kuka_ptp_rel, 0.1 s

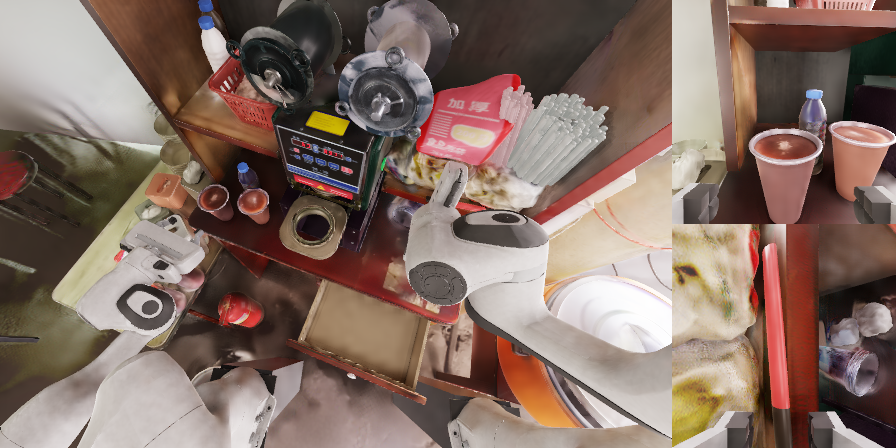R joints 27 -16 4 -148 -85 144 -110, 451 -101 483, 79 -22 -58, -56 15 -82, 30. L joints -41 -90 124 -153 55 180 111, 399 529 307, 92 -31 -24, -32 -95 0, 77. Camera 138 82 991, 42 4 -91, 11 -99 0

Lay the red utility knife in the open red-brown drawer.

R: PTP_REL {A1 -0.02, A2 0.11, A3 -0.40, A4 0.08, A5 -1.21, A6 1.13, A7 0.07}
R: GRIP(30.0)
L: GRIP(78.0)
